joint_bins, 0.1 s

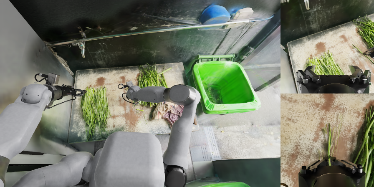R joints -131 -80 76 93 151 -21 32, 523 43 11, 31 16 -94, 47 -88 1, 5. L joints 47 66 -10 -119 -133 33 24, 412 326 337, 52 -16 -84, -26 -97 3, 88. Camera 54 -50 1112, 41 1 -91, 6 -100 1

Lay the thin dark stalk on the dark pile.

130 129 129 129 130 127 128 0 128 128 128 128 128 128 128 255
